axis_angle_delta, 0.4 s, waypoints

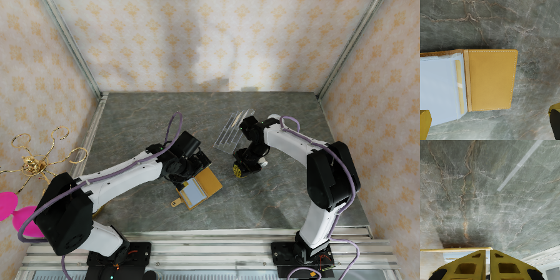R 262 -99 63, -23 37 -90, -86 -50 1, 0. L 250 53 93, 23 -36 -90, 53 -73 43, 91. Camera -100 21 829, 56 -2 -83, 0 -100 2

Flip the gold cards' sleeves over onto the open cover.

right position: 0.0 0.0 0.0
left position: -2.1 3.1 -3.2; rotation: 0.85 0.53 0.00 10.9; gripper: 9.2
